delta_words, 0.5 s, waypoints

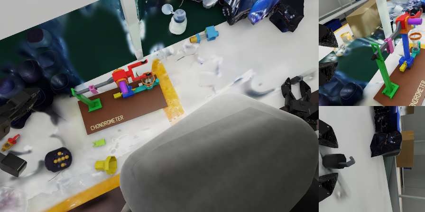R 578 857 286, 18 26 95, 98 0 -19, 49. L -368 603 158, 33 60 73, -51 76 -40, 26. Camera 873, 0 98 20, 100 0 0

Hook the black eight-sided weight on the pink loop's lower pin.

R right 1 up 1 away 2 close 42 L right 0 tipaway 0 open 1
